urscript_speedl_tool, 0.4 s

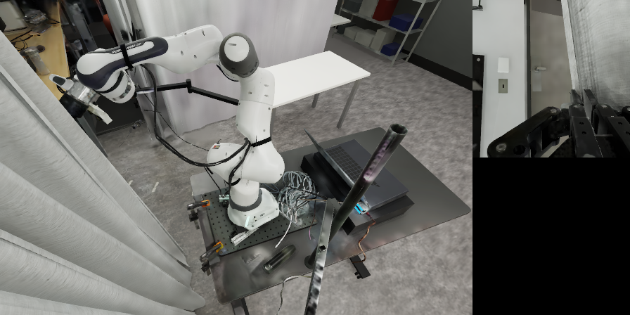R -602 518 533, -54 50 -67, 76 -4 -65, 9. Camera 957, 0 74 67, 100 0 0

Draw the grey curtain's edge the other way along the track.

speedl(in_tool([0.022, -0.108, -0.032, 0.10, 0.00, 0.06]), a=5)
rq_move(255)
